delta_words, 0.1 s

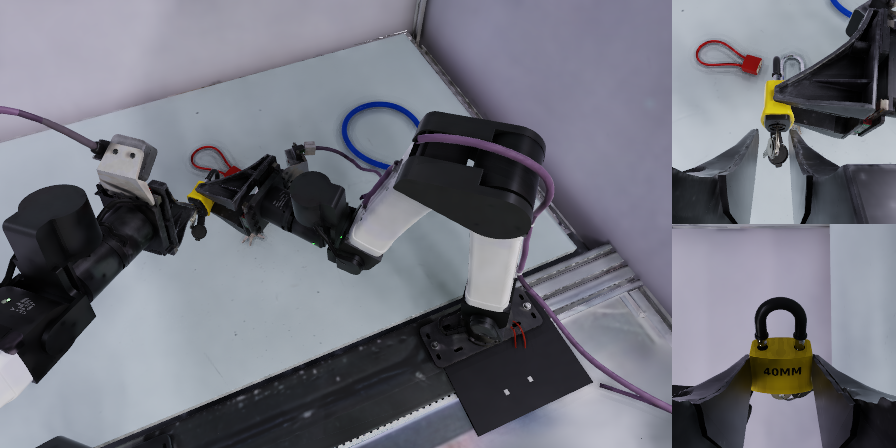R -202 538 377, -87 0 50, 1 100 0, 43. L -230 497 331, 28 33 90, 96 -1 -29, 21. Camera 700, -1 86 51, 100 1 0

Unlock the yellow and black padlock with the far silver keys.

R right 22 down 13 away 21 tipaway 2 cw 1 tipright 9 close 43 L right 3 down 10 near 2 tipnear 2 tipleft 1 open 1
